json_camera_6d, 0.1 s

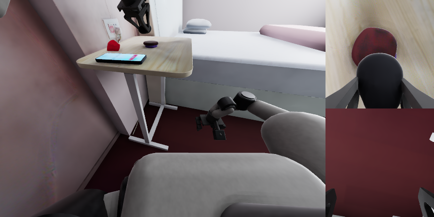R 248 119 523, 1 71 70, -100 0 2, 89. L -80 -345 390, 30 23 92, 83 41 -38, 41. Base. Camera 114, 0 -70 -72
{"right": {"position": [0.248, 0.119, 0.523], "rotation": [-0.009, 0.702, -0.713, -1.000, 0.003, 0.015], "gripper": 0.089}, "left": {"position": [-0.080, -0.345, 0.390], "rotation": [0.471, -0.879, 0.069, 0.829, 0.414, -0.377], "gripper": 0.041}, "base": [0.000, 0.000, 0.000]}

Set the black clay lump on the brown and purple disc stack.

{"right": {"position": [0.248, 0.119, 0.523], "rotation": [-0.009, 0.702, -0.713, -1.000, 0.003, 0.015], "gripper": 0.090}, "left": {"position": [-0.079, -0.349, 0.396], "rotation": [0.473, -0.879, 0.060, 0.821, 0.415, -0.391], "gripper": 0.037}, "base": [0.000, 0.000, 0.000]}
